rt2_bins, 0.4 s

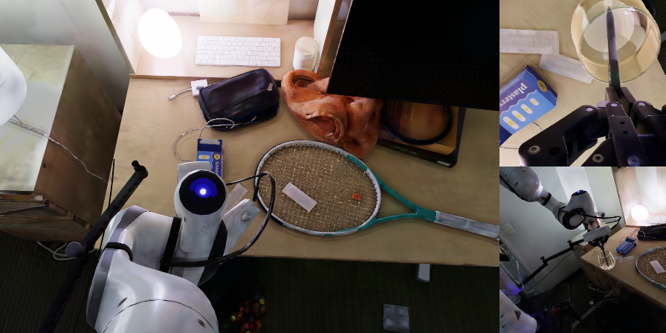R 499 286 129, 8 22 -97, -97 23 -3, 8. Camera 337 71 967, 36 16 -92, 40 -92 0

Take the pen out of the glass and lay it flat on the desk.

0 138 147 179 128 129 126 254
